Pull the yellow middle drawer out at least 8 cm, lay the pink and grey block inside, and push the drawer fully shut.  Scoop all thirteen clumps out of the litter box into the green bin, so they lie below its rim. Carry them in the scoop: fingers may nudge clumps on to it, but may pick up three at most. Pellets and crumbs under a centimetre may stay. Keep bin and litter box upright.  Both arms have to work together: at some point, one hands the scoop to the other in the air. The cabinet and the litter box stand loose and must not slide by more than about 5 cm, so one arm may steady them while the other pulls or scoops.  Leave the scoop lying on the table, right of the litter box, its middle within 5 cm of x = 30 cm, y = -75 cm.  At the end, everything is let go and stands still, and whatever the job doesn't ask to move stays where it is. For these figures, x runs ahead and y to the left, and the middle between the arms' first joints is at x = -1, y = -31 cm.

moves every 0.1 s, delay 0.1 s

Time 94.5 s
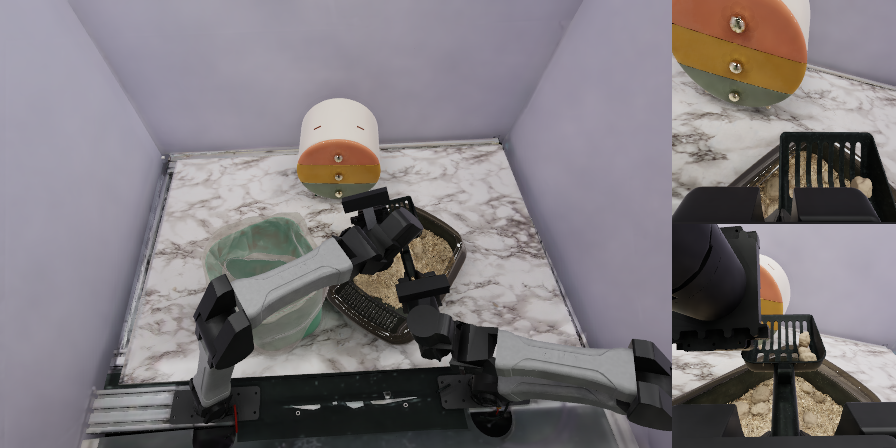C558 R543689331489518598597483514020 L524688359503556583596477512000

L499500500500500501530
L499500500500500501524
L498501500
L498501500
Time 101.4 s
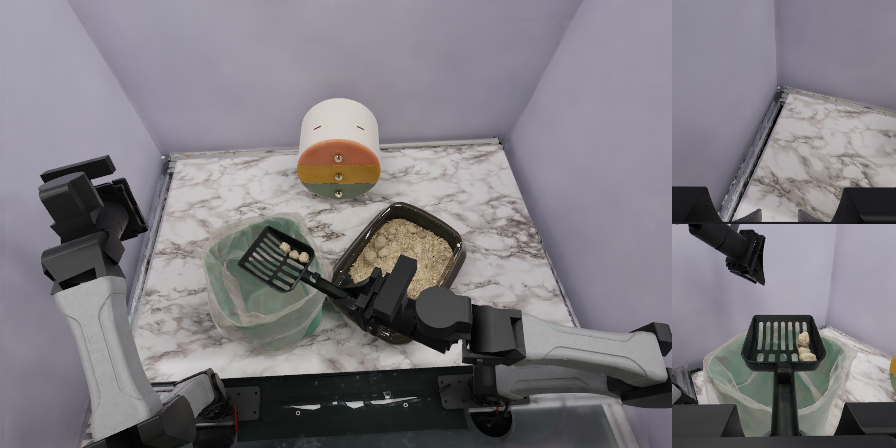C558 R502656305415520548549500587020 L399650346468553579593501536030

L500504500
L500504500
L500502500
hold
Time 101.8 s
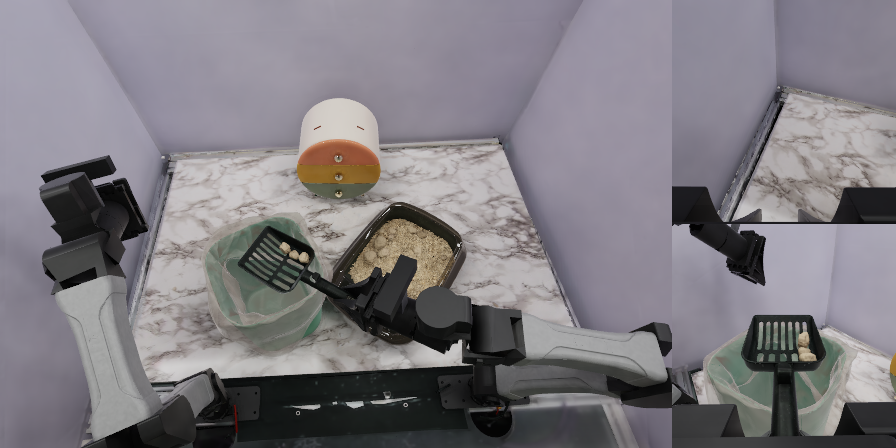C558 R502656305415520548549500587020 L399651346468553579593501536030

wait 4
R499493498486499502490
R498486497471498504490
R497478497459497506490
R499475497453497508490
R500481492450495507490
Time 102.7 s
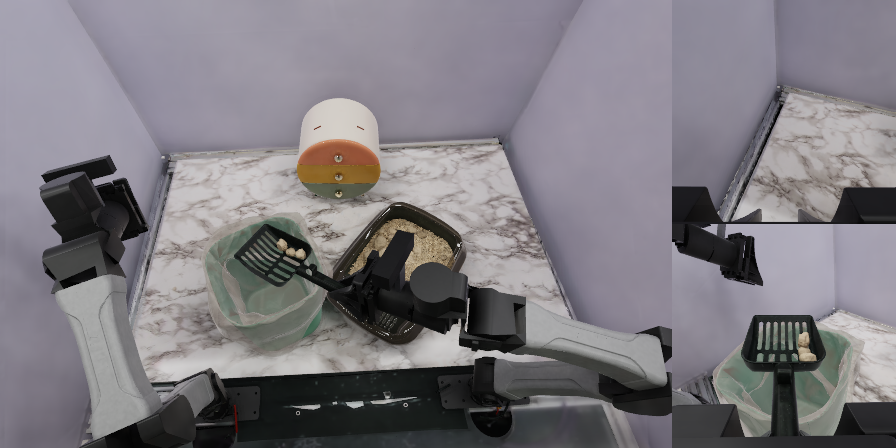C558 R501650307414527543549524584020 L399651346469553579593501536030

R499489489447494506490
R498492488446496505490
R497491489446498505490
R497487490446501506490
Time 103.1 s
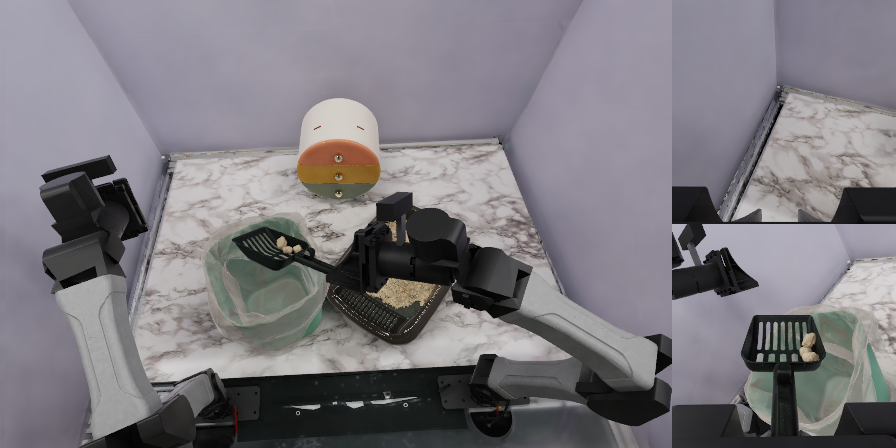C558 R499645310411537528546564562020 L399651346469553579593501536030

R497483493447504507490
R497481497447507507490
R496480500447509506490
R496480505448511506490
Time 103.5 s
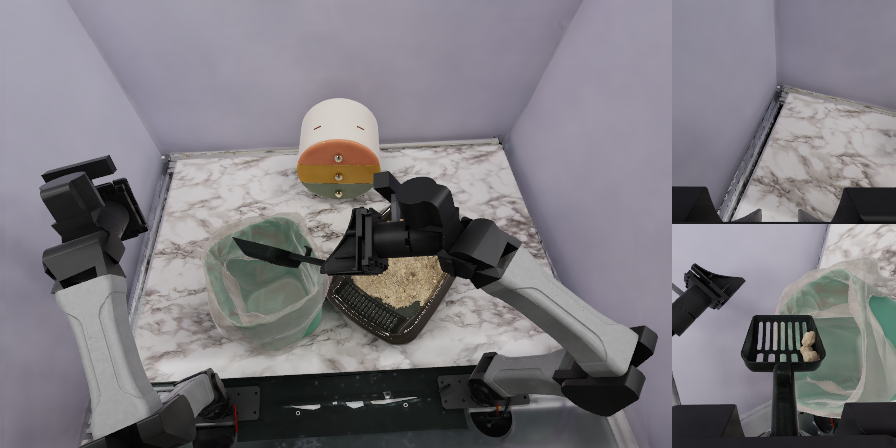C558 R497643311411543513545587520020 L399651346469553579593501536030

R496481508448512505490
R498483511448513505490
R498484514448514505490
R499487517448514505490
